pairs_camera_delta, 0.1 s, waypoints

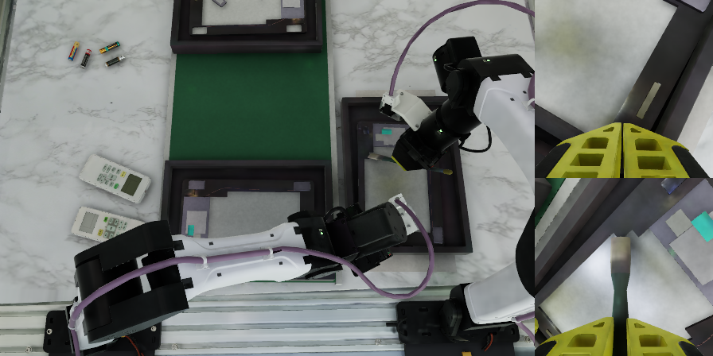R 238 -34 820, -30 38 87, 67 -57 48, 8. L 189 99 820, 53 0 85, 43 86 -28, 0. Camera 856, -3 -30 -95

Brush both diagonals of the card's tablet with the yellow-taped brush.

R: position x=+0 y=-6 z=+12 rotation rx=+2.4 ry=-0.3 rz=+0.2 grip=-8 | L: position x=+7 y=+0 z=+2 rotation rx=+0.4 ry=+2.0 rz=-1.4
